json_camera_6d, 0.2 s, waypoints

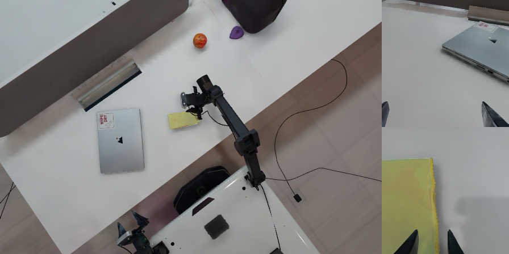R -16 -96 1088, -63 29 72, -13 -95 27, 30. L -305 435 1004, -61 -73 30, 75 -66 -8, 88. Camera 1142, 1 -7 -100
{"right": {"position": [-0.016, -0.096, 1.088], "rotation": [-0.767, -0.074, -0.637, -0.132, -0.954, 0.270], "gripper": 0.030}, "left": {"position": [-0.305, 0.435, 1.004], "rotation": [-0.254, -0.178, -0.951, 0.751, -0.656, -0.078], "gripper": 0.088}}

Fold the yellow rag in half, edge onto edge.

{"right": {"position": [-0.013, -0.099, 1.065], "rotation": [-0.772, -0.082, -0.630, -0.128, -0.951, 0.281], "gripper": 0.050}, "left": {"position": [-0.305, 0.435, 1.003], "rotation": [-0.254, -0.178, -0.951, 0.751, -0.656, -0.078], "gripper": 0.088}}
